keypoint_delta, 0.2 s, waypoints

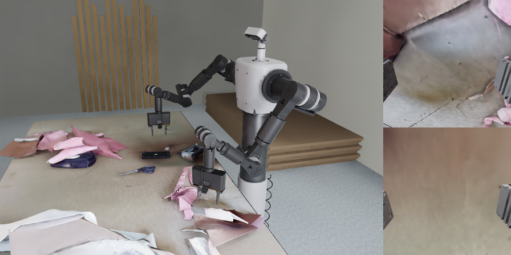R -214 800 2082, -1 100 0, -97 -1 -24, 80. L 74 804 1295, 0 100 3, -89 -1 46, 80. Camera 874, 0 34 94, 100 0 0

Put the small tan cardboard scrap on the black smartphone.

R524520464505500486500501517 L500500500
